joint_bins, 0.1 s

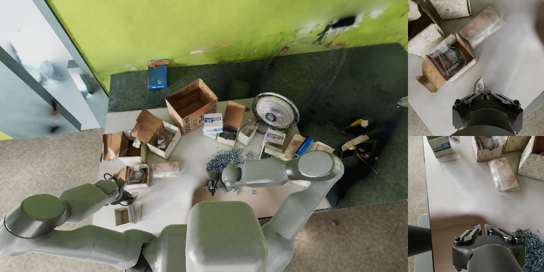R joints 67 60 -116 129 97 -21 -3, 302 -7 149, 5 40 -91, 99 -10 0, 13. L joints 75 54 4 -130 -95 14 12, 248 374 151, 13 -11 -99, -58 -82 2, 1. Camera 42 9 1288, 45 -2 -89, -1 -100 1

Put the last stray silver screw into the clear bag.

128 128 128 128 128 128 128 41 113 130 147 126 126 125 130 0
